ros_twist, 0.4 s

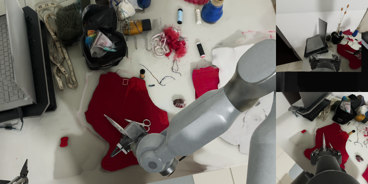R 331 6 62, 34 25 -91, 60 -80 0, 18. L 292 337 208, 78 -20 -59, -26 -97 -1, 89. Camera 159 -9 1215, 25 -5 -97, -18 -98 0

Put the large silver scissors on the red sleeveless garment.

right_twist: {linear: {x: -0.003, y: -0.002, z: -0.043}, angular: {x: -0.01, y: 0.00, z: -0.02}}
right_gripper: {position: 0.000}
left_twist: {linear: {x: 0.000, y: 0.000, z: 0.000}, angular: {x: 0.00, y: 0.00, z: 0.00}}
left_gripper: {position: 0.089}
